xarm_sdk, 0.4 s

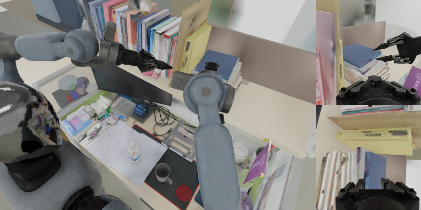R 569 -241 658, 87 27 -42, 40 12 91, 32. L 477 -124 677, 66 -66 -36, -71 -71 1, 0. Camera 27 -409 1055, 54 41 -74, 60 -80 0
right.set_servo_cartesian([569.2, -241.4, 658.2, 114.6, -0.2, 107.0])
right.set_gripper_position(266)
left.set_servo_cartesian([476.5, -123.8, 676.6, 179.0, -68.9, -44.1])
left.set_gripper_position(0)

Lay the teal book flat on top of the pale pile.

right.set_servo_cartesian([505.4, -258.8, 667.4, 115.2, -0.1, 107.0])
right.set_gripper_position(261)
left.set_servo_cartesian([476.5, -123.8, 676.2, 179.1, -68.9, -44.2])
